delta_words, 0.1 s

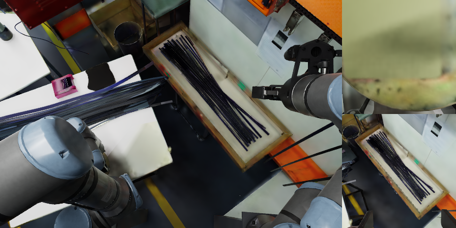R 248 559 274, 1 88 47, 100 2 -5, 88. L -330 1046 191, 8 98 -18, -35 19 92, 87. Camera 1072, -4 93 36, 100 4 0

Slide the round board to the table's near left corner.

L left 23 near 9 tipaway 0 open 1
